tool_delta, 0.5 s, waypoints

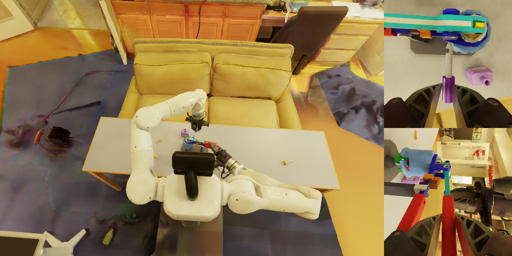R 117 1109 506, -64 12 76, -13 -99 4, 15. L 28 1121 618, -2 100 -6, -95 0 30, 14. Camera 1500, 0 87 49, 100 0 0

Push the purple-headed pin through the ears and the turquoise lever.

R500500500500500500485 L509500500501501501486
